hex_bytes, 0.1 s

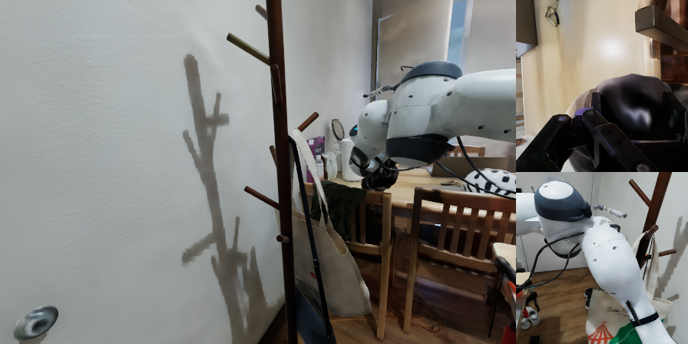R 616 307 1014, 67 65 37, -42 74 -53, 60. Camera 502, -2 24 97, 100 10 0

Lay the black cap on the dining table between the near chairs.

7A08137F77BA7E38DAC33
